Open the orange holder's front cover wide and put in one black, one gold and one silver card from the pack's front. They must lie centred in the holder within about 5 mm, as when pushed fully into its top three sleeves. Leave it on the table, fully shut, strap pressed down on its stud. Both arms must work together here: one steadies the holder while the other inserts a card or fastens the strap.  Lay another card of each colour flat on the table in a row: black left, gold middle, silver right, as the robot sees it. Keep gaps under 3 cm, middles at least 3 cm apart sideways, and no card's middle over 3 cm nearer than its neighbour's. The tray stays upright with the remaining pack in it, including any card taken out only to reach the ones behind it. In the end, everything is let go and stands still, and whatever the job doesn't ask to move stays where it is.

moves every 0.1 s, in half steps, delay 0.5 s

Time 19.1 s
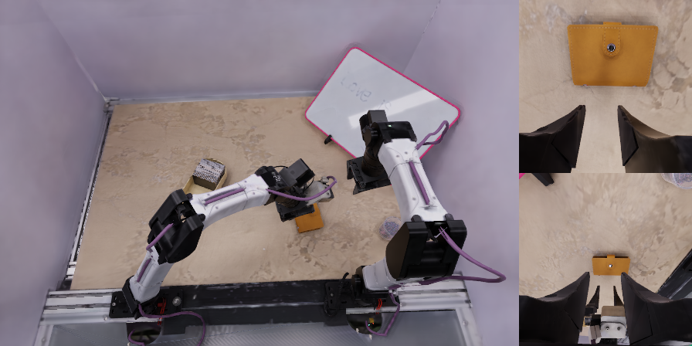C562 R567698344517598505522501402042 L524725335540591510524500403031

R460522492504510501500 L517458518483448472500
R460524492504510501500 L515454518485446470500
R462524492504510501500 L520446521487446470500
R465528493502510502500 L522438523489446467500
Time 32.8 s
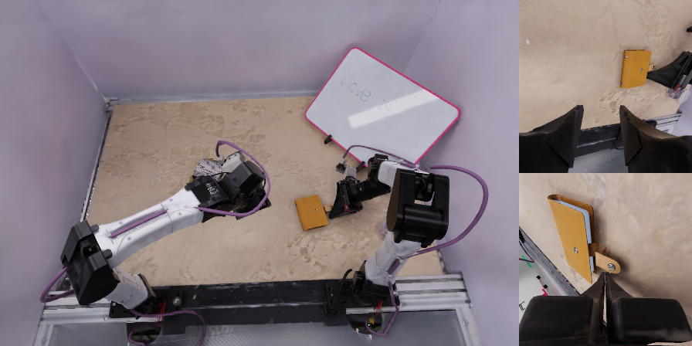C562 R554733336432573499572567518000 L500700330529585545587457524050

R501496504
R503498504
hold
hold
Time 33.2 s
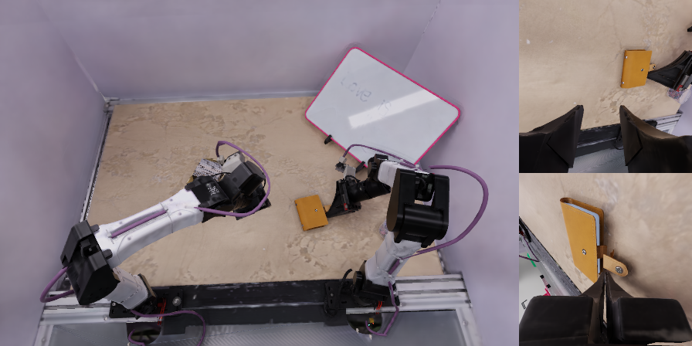C562 R553732336428570500568571519000 L500700330529585544587457524050

hold
hold
hold
R508510497500508498500 L491498507505512507500
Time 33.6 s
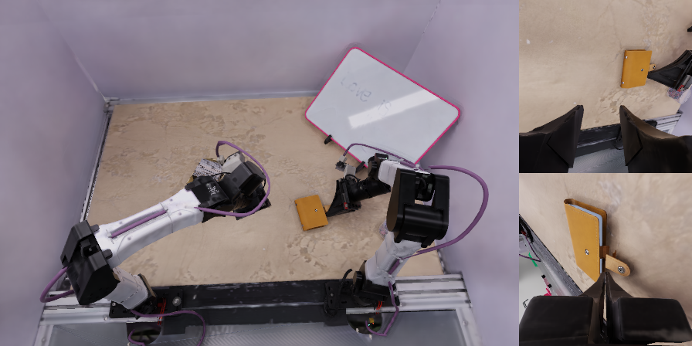C562 R553731337428569500568571519000 L500700330529585544587457524050

R513520494500516498500 L482496515510522513500
R505520493500514498500 L477494518515534520500
R497516492500512498500 L477494518518542523500
R488506498502510498500 L478492516520548525500
R480502499504508499500 L480488515522550527500
R475498496504506499500 L480486515522550527500
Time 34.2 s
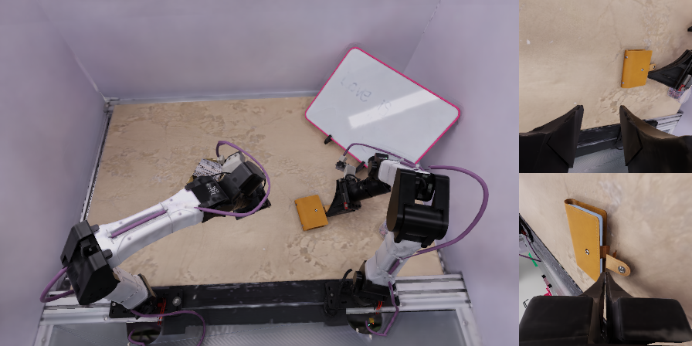C562 R553731337428569500568571519000 L499700330529585545588458523050

R471496496504504499500 L480484517524550526500
R480494501504506499500 L479484520524550525500
R488496502504506499500 L479482522526550524500
R492484501504506501500 L477482522526550524500
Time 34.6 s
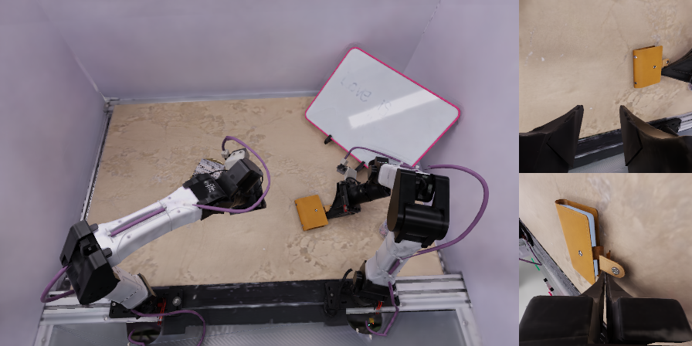C562 R553734336428569502569571515000 L496701332528585545594467504050

R488474498504506501500 L477482520528550524500
R479460495504508499500 L473484519528550524500
R472450492503510495500 L471484519528550524500
R462448488504520487500 L469482521528550524500
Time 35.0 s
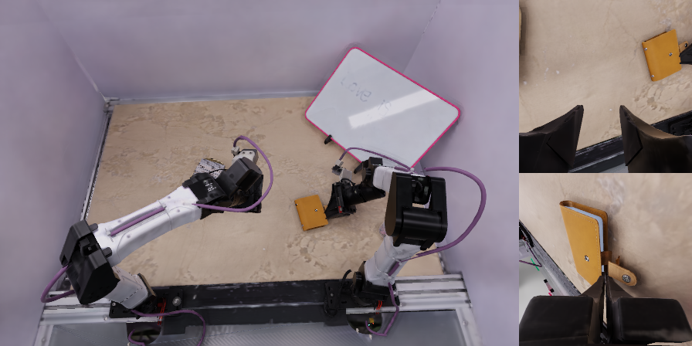C562 R549734335429570502569571515000 L493701333528585546596480480050

R459452484502530477500 L471482523528550524500
R455460485501540469500 L471484523528550524500
R457468497502548463500 L471486521528552522500
R454480505504552461500 L471486521528552522500
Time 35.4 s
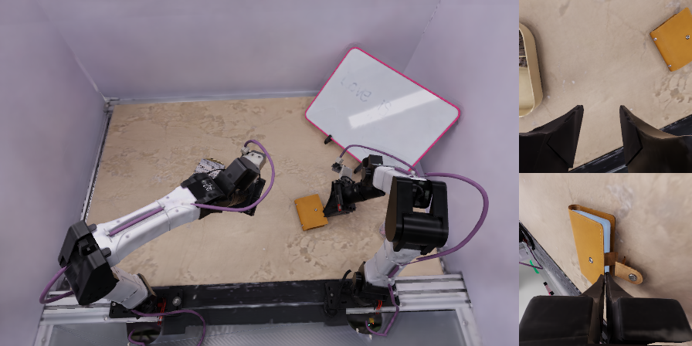C562 R548730336429570505570570516000 L490702334528584547590494457050

R453492508504556459500 L473484522528552522500
R451510512503560457500 L477484522527552520500
R452522516503564457500 L477484522525552520500
R457536525508566458500 L475486522525552520500
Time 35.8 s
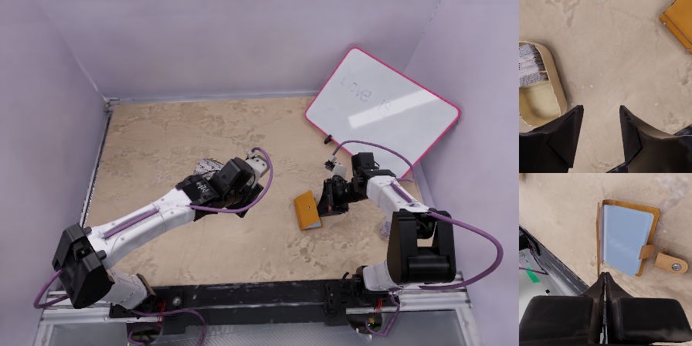C562 R539721332436576511576563514000 L485703336528583548578510438050

R459540537512566460500 L477486522525554520500
R463546548514562461500 L479486522525554520500
R464548554517558465500 L479486522525556520500
R474546555520554471500 L479486524525556520500
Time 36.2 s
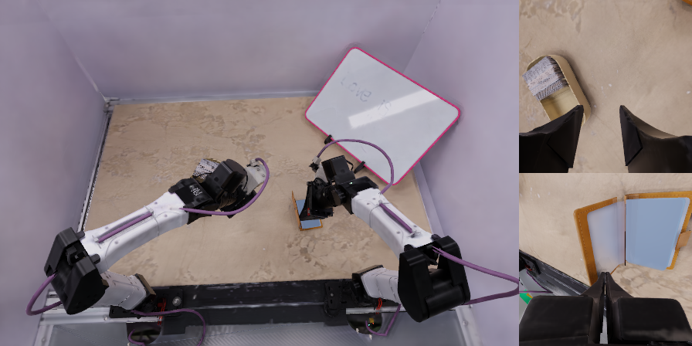C562 R528718328453586518588547503000 L480703339529581551560526424050

R482544551520550475500 L479486524525556520500
R492524550522540484500 L479486524525556520500
R494506550521530493500 L481486523525556520500
R499472545522522497500 L479486524525556520500
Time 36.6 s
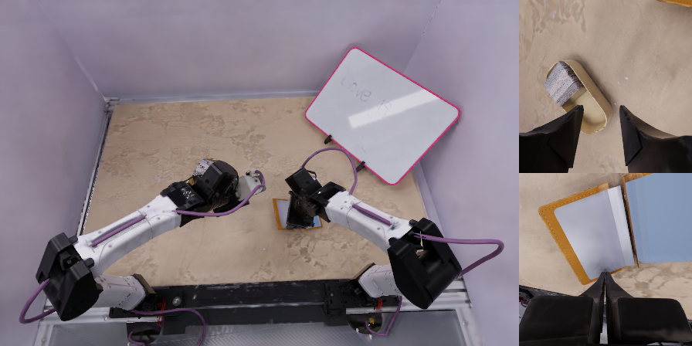C562 R520726325477595520595526485000 L474704341530581551538540416050

R502446540520516499500 L481486523525556520500
R517434542515500504500 L482486525525558520500
R535430541508484511500 L482486525525558520500
R555450542504470515500 L484486525525558520500
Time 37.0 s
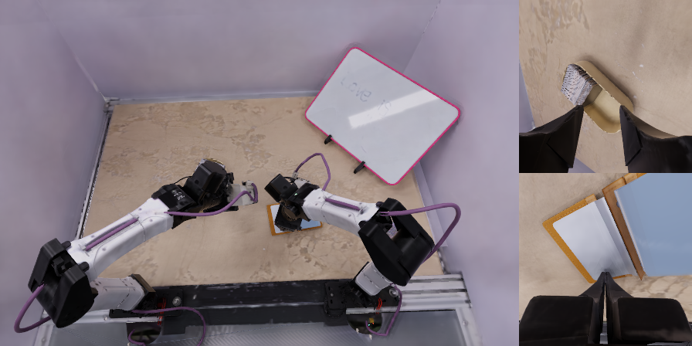C562 R517733326494597523594513470000 L468705344532580551509551415050

R565470542501460518500 L484486525525558520500
R564488534499450518500 L486486525524560521500
R563500526497444519500 L486488525524560521500
R556504519497446519500 L484500527521552517500
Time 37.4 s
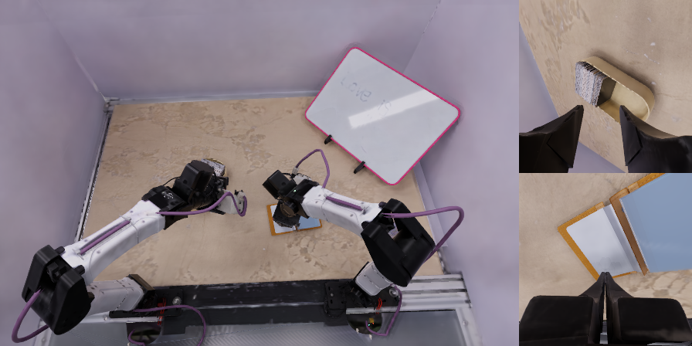C562 R517728329493597525594515469000 L463706347533579551487558419050

R547508515497450517500 L486510525516542512500
R536510512498458512500 L490516524513534506500
R525504514502466510500 L499514520509526503500
R521498519504472510500 L506518515506520499500
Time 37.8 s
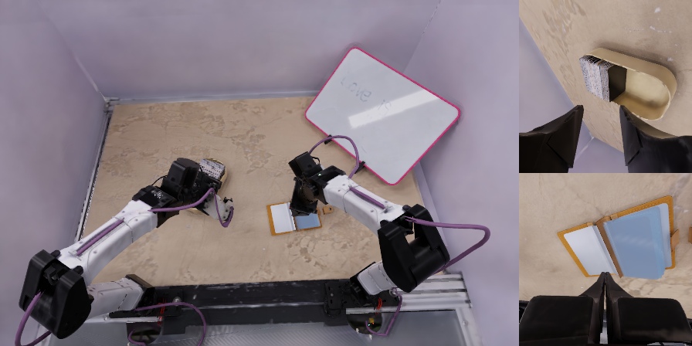C562 R527724335481596520596523481000 L457706351534579551462561430050

R522496521506476509500 L510520511504516497500
R524498521503480508500 L509518507501512496500
R523500517503482506500 L507518507501510494500
R521500517503484506500 L507516507499508494500
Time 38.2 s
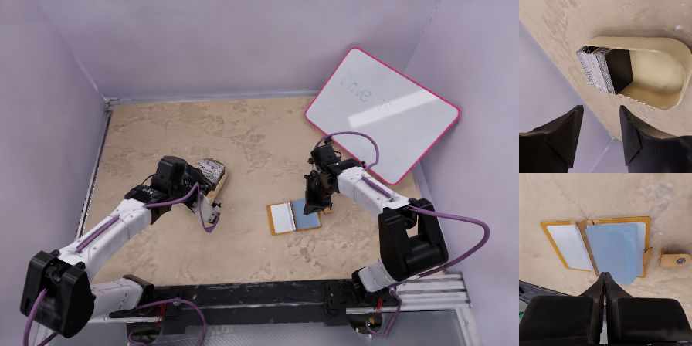C562 R535726336470595508595530501000 L451708355536578551446562443050

R521500515503486506500 L507518507499508494500
R521502517503488506500 L507516507499508494500
R514500514505492503500 L509512503499506494500
R510500513504494501500 L510506500499506494500
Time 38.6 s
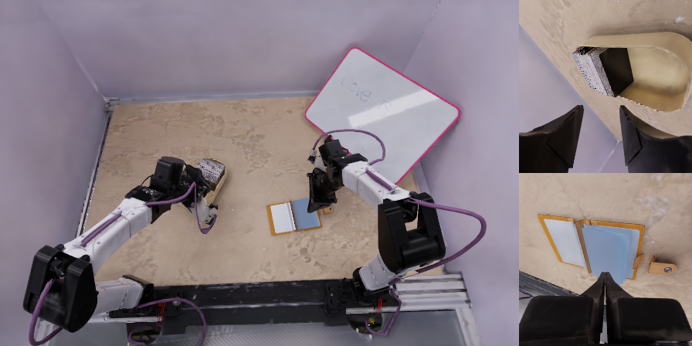C562 R538725338465593505593535510000 L450711356537578550443562445050

R506498511506498501500 L512504500499506494500
R506498513 L512502500499506494500
R506498513 L512504498497506494500
R506500513 L510504498497506496500
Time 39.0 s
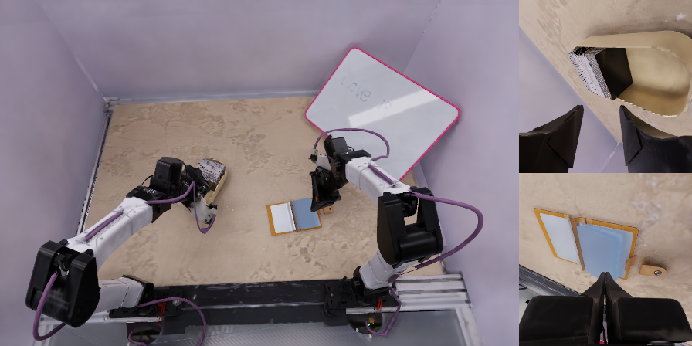C562 R540726339462592501591537516000 L450713357537578550443562446050

R504500514 L506504497
R504500510
R501500508
R501500508
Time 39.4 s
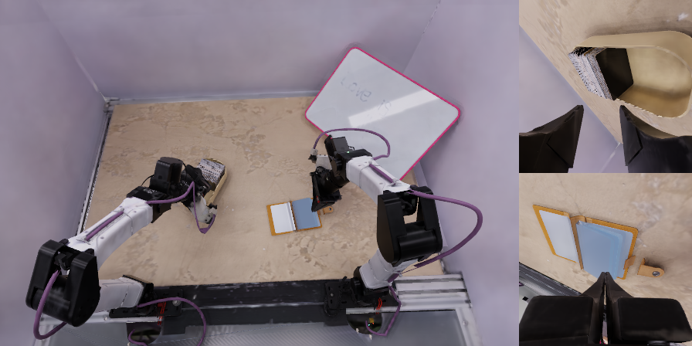C562 R540726339461592500591538518000 L450713358538577551444563446050

R501500506
R501498506
hold
hold
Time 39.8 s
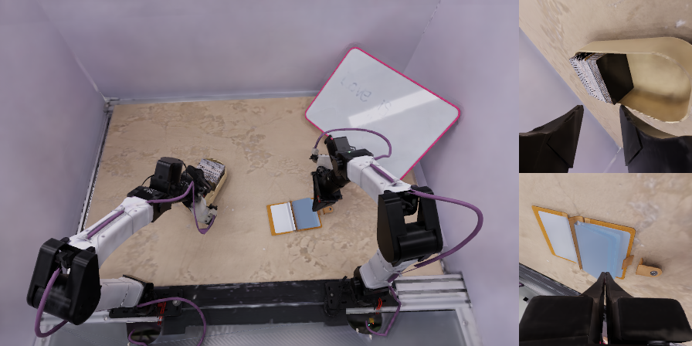C562 R541726339461592501591538517000 L451714357540577549443563447050

hold
L498514502
L496528503500496500500
L496530503
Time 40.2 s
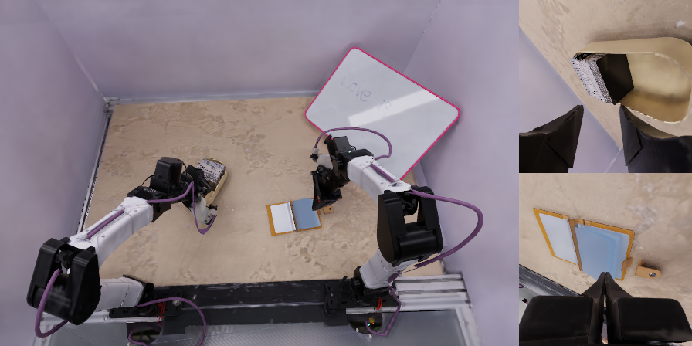C562 R541726340461592502591538518000 L451714357541577549443563447050

L496532503
L497522509502494500500
L498520511504494499500
L497520509502494500500
L497520507502494500500
L497518507502494500500
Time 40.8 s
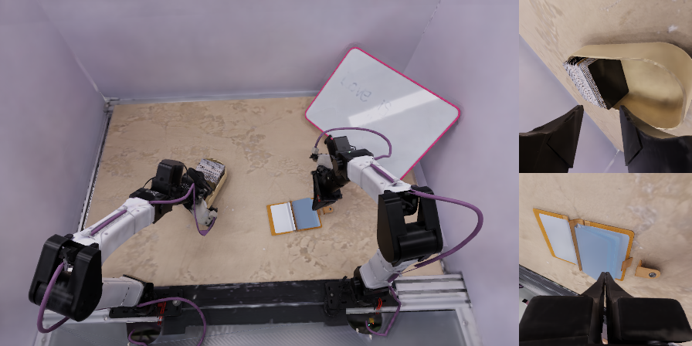C562 R541726340461592502591538518000 L451718357540578548443562446050

L495514507502494500500
L495512505502494500500
L495510505502494500500
L495508505502494500500
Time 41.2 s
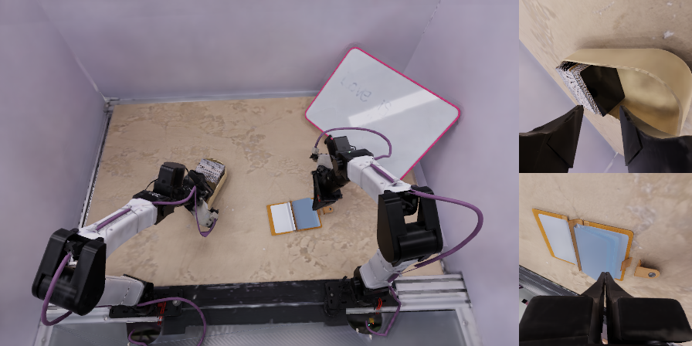C562 R541726340461592502591538518000 L451721357540578548443562446050

L495506505500494500500
L495504505500494500500
L494502503500494500500
L494502503500494500500
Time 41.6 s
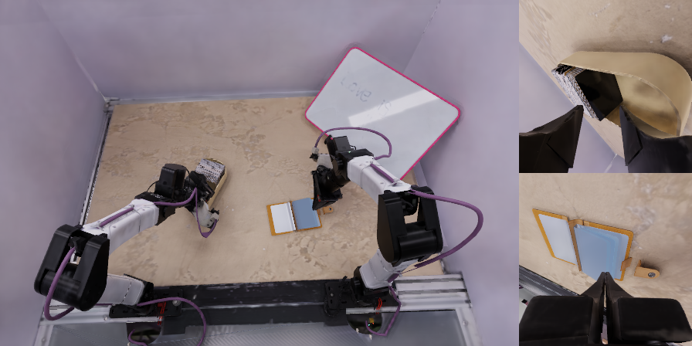C562 R541726340461592502591538518000 L451723357541577549443563447050

L494502503500494500500
L494504501
L496504501
L498504498
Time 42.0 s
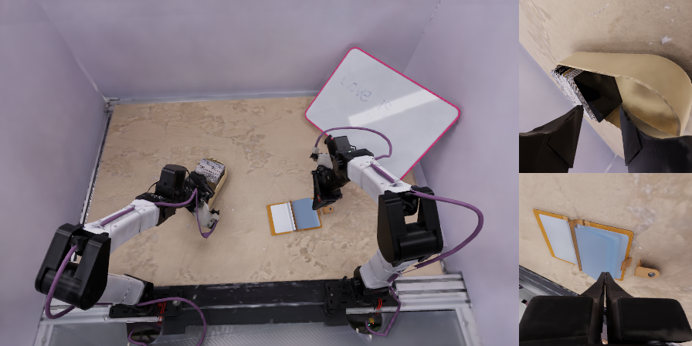C562 R541725340461592503591538518000 L451724358541577549444563447050

hold
hold
hold
hold
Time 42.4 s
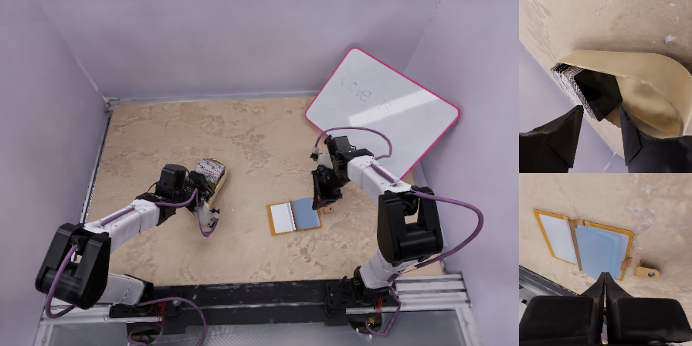C562 R541725340461592503591538518000 L451724358540577550445564446050

L502498500500500500495
L502498500500500500495
L502498500500500500492
L502498500500502500492
L502498500500502500492
L502498500500502500492
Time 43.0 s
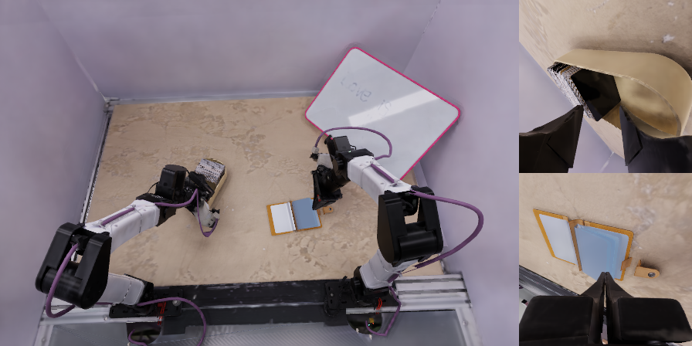C562 R541725340461592503591538518000 L450724358539577550445563445049

L502498500500502500492
L502500500500502500492
L502500498498502500495
L501502496
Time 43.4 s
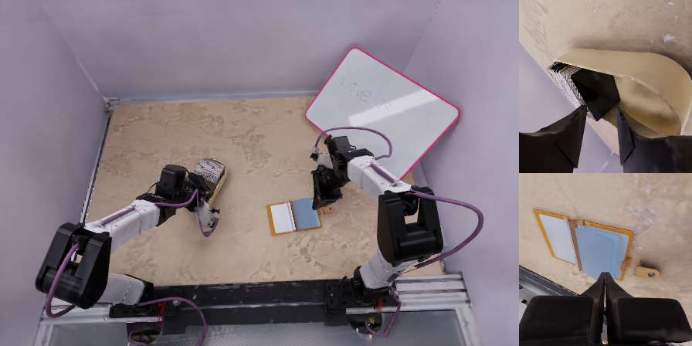C562 R541725340461592503591538518000 L450724358539577550445563445039

L499504496
L501504496
L501504496
L501502496
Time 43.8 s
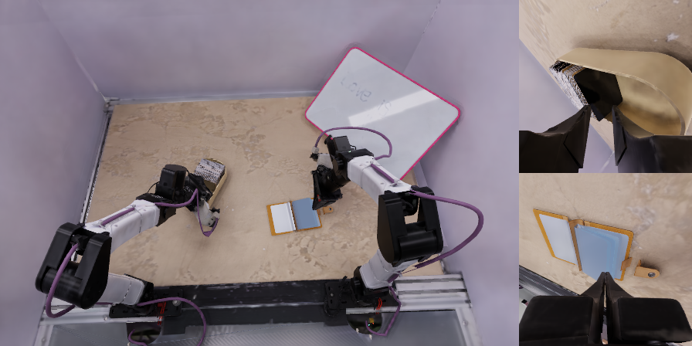C562 R541725340461592503591538518000 L451724359539576551446564446029

L499502496
L499502496
L499502496
L498504488
L495504483
L492506477
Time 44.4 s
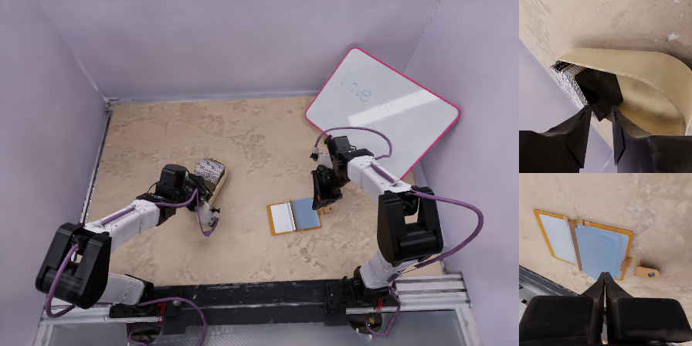C562 R541725340461592503591538518000 L451724359539577551445564446029

L492508473
L489508471500498500495
L490510473500498500495
L491510479498498500492
L493512483498498500494
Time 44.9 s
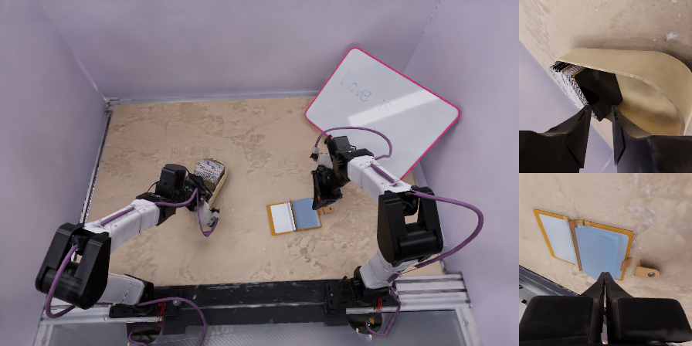C562 R541725340461592503591538518000 L450724358539577550445563446028

L494510487
L492510487
L492508487498498500516
L492504487498498500516
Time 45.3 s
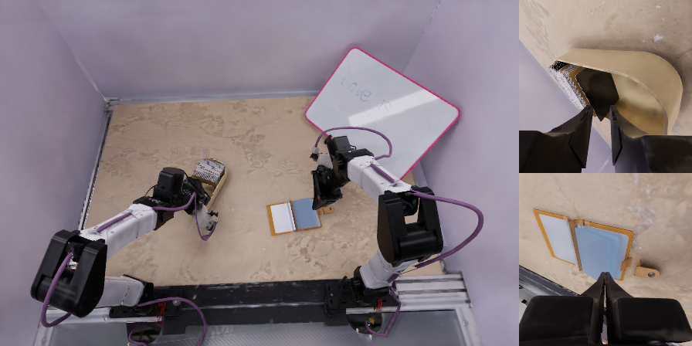C562 R541725340461592503591538518000 L450723356539577551445564446024

L495504493498498500512
L498498502
L499496504
L499496504
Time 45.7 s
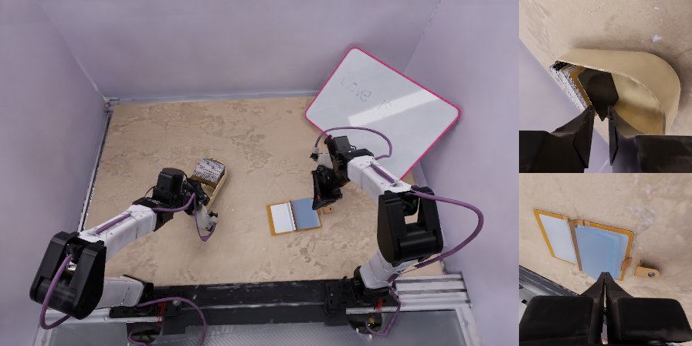C562 R541725340461592503591538518000 L450723355540577550445564446021

L499496504
L499496504
L499496504
L499496504
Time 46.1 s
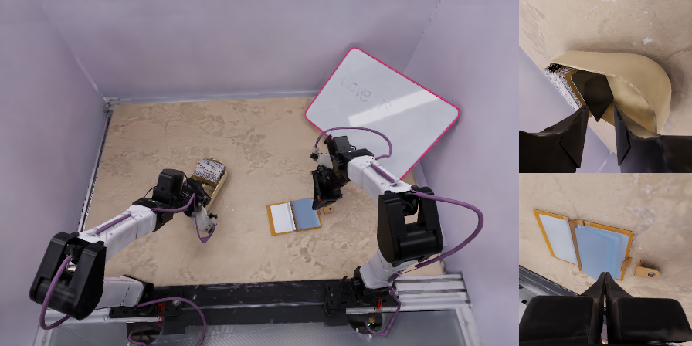C562 R541725340461592503591538518000 L449724354539578549445562445035

L499496504
L499496504
L499496504
L499496504
L499496504
L499496504
L499496504
L501496504
L501496504
L500498502
L501496504
L500496502
L500498502
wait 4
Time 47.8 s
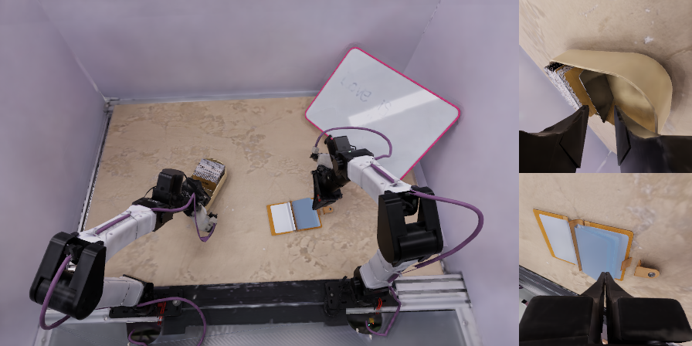C562 R541725340461592503591538518000 L449724354539578549445563445035

hold
L504504499495496495500
L508508499490494489500
L510510496483490484495
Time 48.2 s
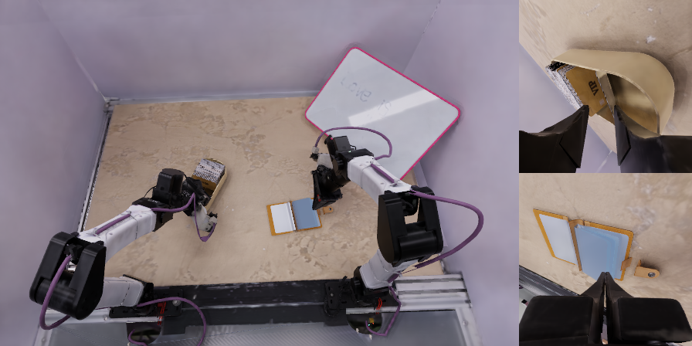C562 R541725340461592503591538518000 L449724354539577550445563445035

L514512496481490481495
L515512496478490479492
L517508495476490477493
L519502495476490475492
L519502493474490476492
L518504489474490476492
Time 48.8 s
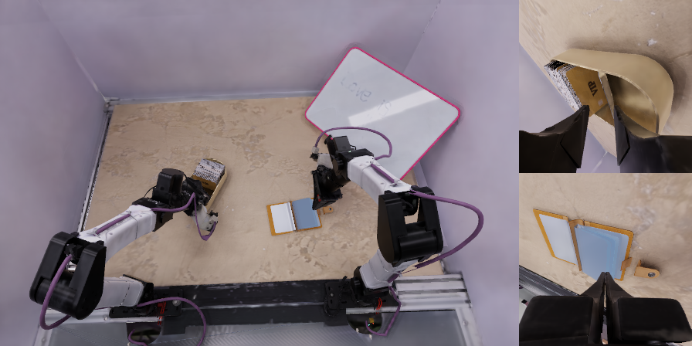C562 R541725340461592503591538518000 L449724354540577549449563442033

L518506487472490476492
L516504487479494481494
L513502492484498486500
L511502494489500492495
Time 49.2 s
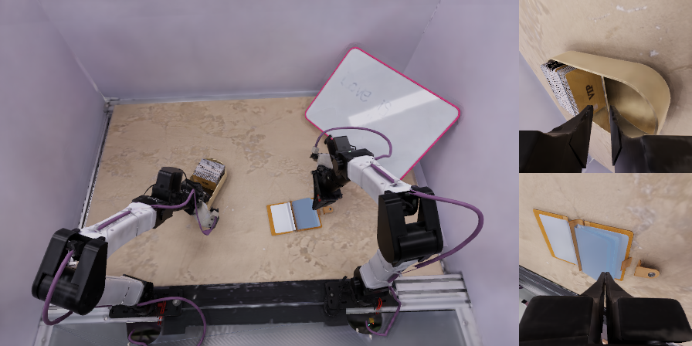C562 R541725340461592503591538518000 L450725354544577546459563434023

L510502496491502493495
L510500498493502495495
L510500498493502495495
L508500499493502497500
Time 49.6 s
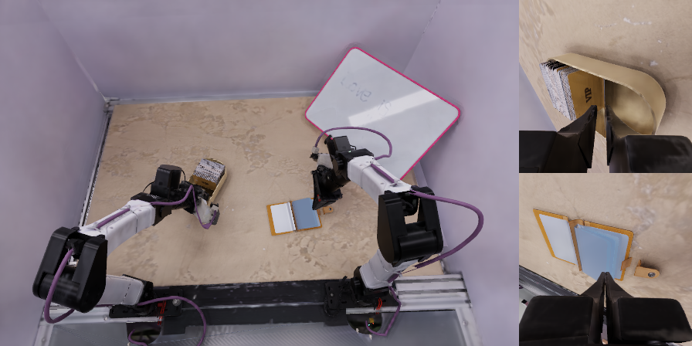C562 R541725340461592503591538518000 L451725352549577542468560427013

L506502497
L505504495
L505504495
L503504495
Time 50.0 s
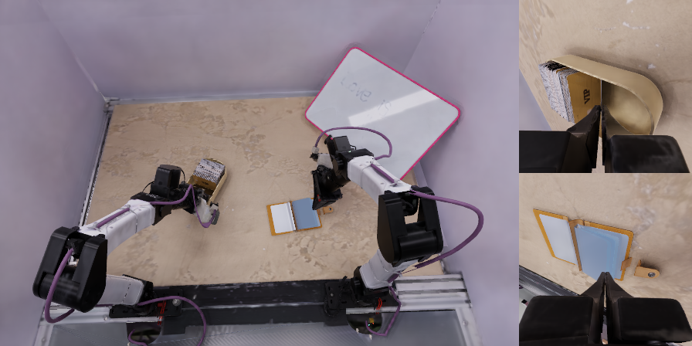C562 R541725340461592503591538518000 L452725352550576541470559425003

L503504495
L503504495
L503504495
L503504495
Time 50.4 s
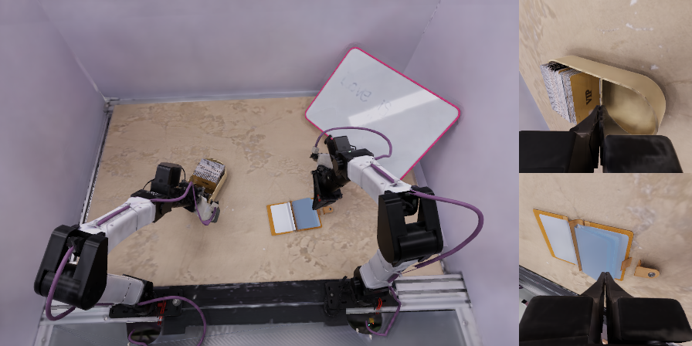C562 R541725340461592503591538518000 L452725353550577540470558424000

L503502495
L503504495
L503504495
L503504495
L501504496
L501502496
L499502496
L499502496
L499504496
L499502496
L499504496
L500502498
L499502496
L500502498
L500502498
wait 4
L498498498
L494494501502498500500
L492484501
L490474502506498499500
L494458499508500499500
L494442499510500498500
L494426501516498497500
L493410507522498499500
L485400492530496497500
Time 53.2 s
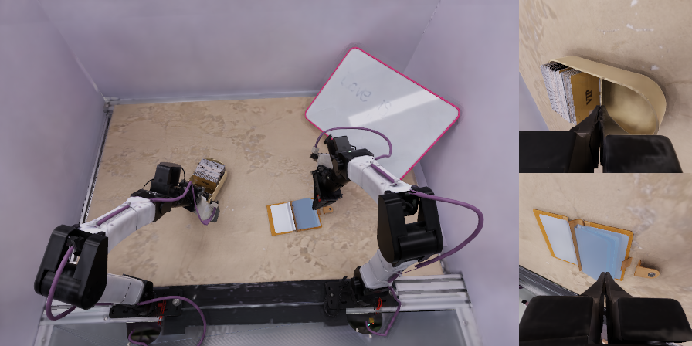C562 R541725340461592503591538518000 L452725353551576539471558424000

L477396471534496497500
L476418479530494497500
L478452489520494501500
L481484509511492504500
